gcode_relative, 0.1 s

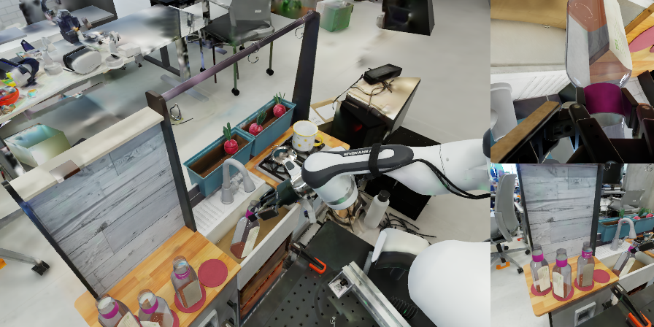R 539 -161 91, 47 66 -59, -56 74 38, 39. Camera 153 295 919, 48 -52 -71, -74 -68 0

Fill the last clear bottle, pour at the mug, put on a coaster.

G91 G1 X2.7 Y-2.1 Z-4.7 A0.9 B1.4 C1.3 S0.0
